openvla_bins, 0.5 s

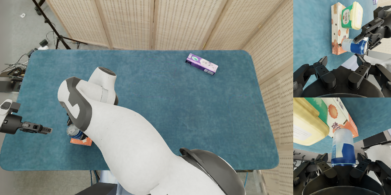R -316 150 702, -53 75 39, 72 64 -25, 85. L -435 150 697, 75 34 56, 65 -22 -73, 85. Camera 839, 1 -36 -93

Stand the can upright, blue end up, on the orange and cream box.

147 97 102 128 128 128 255 128 128 128 128 128 128 255
